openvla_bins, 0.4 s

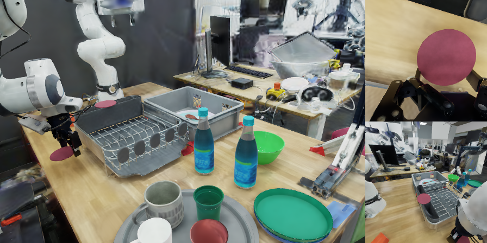R -413 113 903, 8 88 47, -80 -22 55, 83. Camera 515, -6 -90 -42

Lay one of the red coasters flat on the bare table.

129 143 134 129 125 127 197
